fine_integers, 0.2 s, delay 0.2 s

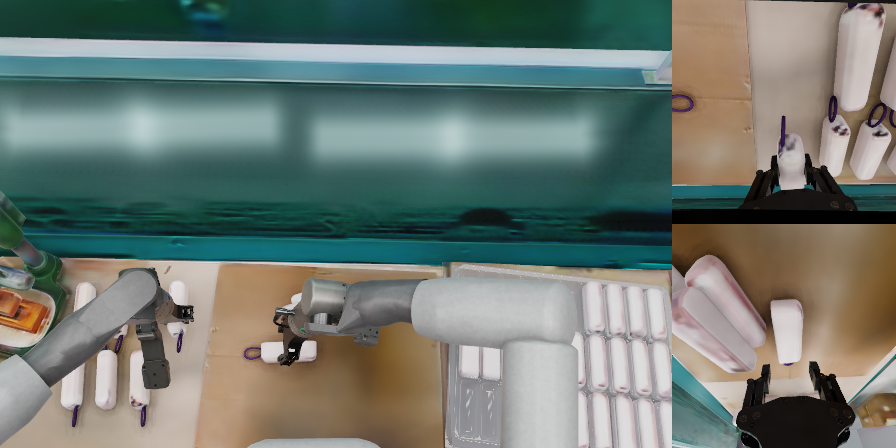R 373 91 72, -2 34 -94, -100 -4 0, 49. L 416 300 69, 17 1 -99, -10 100 0, 28. Camera 59 -4 1197, 45 0 -89, 2 -100 1
37340,9117,7162,-20779,19955,3704,4871,41560,30042,6853,-1472,29711,73,2821

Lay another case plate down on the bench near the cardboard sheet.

37175,9130,6659,-20976,19749,3630,5022,41682,30072,6946,-1473,29694,78,0
